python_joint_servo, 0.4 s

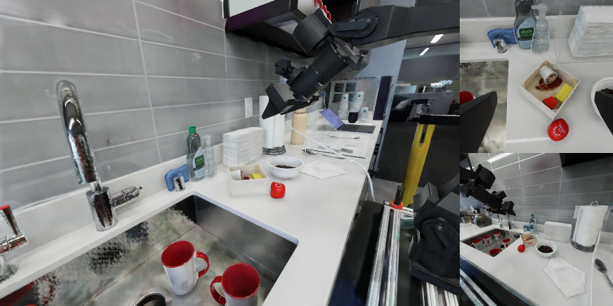R joints -1 71 75 -44 1 0, 355 -8 289, 76 -3 -65, -3 -100 1, 86. Camera 99 451 349, 65 -69 -31, -74 -68 -4
arm.servo_j([-0.010, 1.233, 1.301, -0.774, 0.021, 0.001])
arm.gripper.move(0.086)

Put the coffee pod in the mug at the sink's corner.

arm.servo_j([-0.025, 1.394, 1.350, -0.770, 0.013, -0.133])
arm.gripper.move(0.054)
